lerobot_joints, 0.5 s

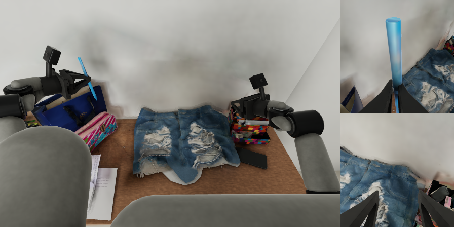R joints 17 24 13 -140 11 54 -30, 546 -204 259, 80 38 -46, 42 -91 -2, 48. L joints 5 27 40 -117 14 35 -76, 555 345 361, 71 -65 -26, -67 -74 0, 6. Torso joints 704. Base. Camera 62 60 687, 70 0 -71, 0 -100 0
{"right_j1.pos": 16.5, "right_j2.pos": 24.0, "right_j3.pos": 12.8, "right_j4.pos": -140.3, "right_j5.pos": 11.2, "right_j6.pos": 54.1, "right_j7.pos": -29.9, "right_grip.pos": 54, "left_j1.pos": 4.6, "left_j2.pos": 27.1, "left_j3.pos": 39.9, "left_j4.pos": -117.3, "left_j5.pos": 14.0, "left_j6.pos": 35.0, "left_j7.pos": -75.8, "left_grip.pos": 7, "t1.pos": 704.4, "forward.pos": 0.0, "left.pos": 0.0, "turn_left.pos": 0.0}

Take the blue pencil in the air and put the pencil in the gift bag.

{"right_j1.pos": 13.7, "right_j2.pos": 21.6, "right_j3.pos": 18.4, "right_j4.pos": -126.7, "right_j5.pos": 10.4, "right_j6.pos": 52.6, "right_j7.pos": -24.0, "right_grip.pos": 55, "left_j1.pos": -10.0, "left_j2.pos": 32.8, "left_j3.pos": 39.0, "left_j4.pos": -89.3, "left_j5.pos": 11.9, "left_j6.pos": 24.6, "left_j7.pos": -77.5, "left_grip.pos": 0, "t1.pos": 704.5, "forward.pos": 0.0, "left.pos": 0.0, "turn_left.pos": 0.0}
